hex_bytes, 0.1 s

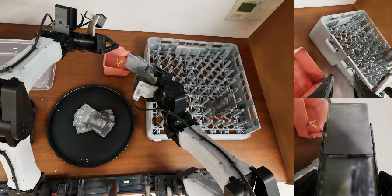R 101 567 338, -30 33 90, 28 -87 41, 73. L -47 553 452, 85 42 32, 53 -62 -58, 24. Camera 760, 14 91 39, 99 -15 0

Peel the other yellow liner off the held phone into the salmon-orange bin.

8008008008017FAA5B6CF7988658207CD86977EBAA
